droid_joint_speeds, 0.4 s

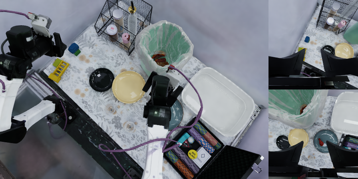R joints 34 103 101 -45 13 19, 407 -65 231, 68 17 -71, 19 -98 -6, 91. L joints 24 56 72 -51 1 -1, 247 411 300, 75 33 -57, 40 -91 1, 59. Camera 188 -95 963, 18 16 -97, 66 -75 0

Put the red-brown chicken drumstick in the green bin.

[-0.02, -0.09, -0.32, -0.06, 0.03, 0.18, 0.00, 0.00, 0.00, 0.00, 0.00, 0.00, 0.00, 0.35]
